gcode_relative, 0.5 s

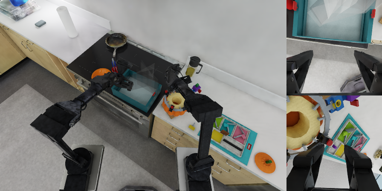R 445 -277 249, 7 -58 -81, 14 -80 58, 36. L 431 109 303, 43 -19 -88, -39 -92 1, 78. Camera -99 -23 1082, 51 2 -86, 5 -100 1

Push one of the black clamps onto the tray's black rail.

T1 G91 G1 X16.3 Y42.2 Z-17.2 A8.5 B12.2 C15.6 S37.1
T2 G91 G1 X0.0 Y0.0 Z0.0 A0.0 B0.0 C0.0 S78.0
